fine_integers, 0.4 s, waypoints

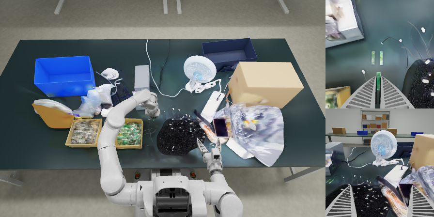R 360 -261 233, 94 -1 -35, 0 -100 3, 119. L 611 89 73, 18 -3 -98, -15 -99 0, 7. Camera -126 37 1401, 52 -1 -85, -1 -100 1
35992,-26067,23268,25656,224,17741,11884,61144,8918,7330,31060,-2377,2781,687

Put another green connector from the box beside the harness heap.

35992,-26067,23268,25656,224,17741,11865,60864,8393,1979,31088,-2555,2617,498
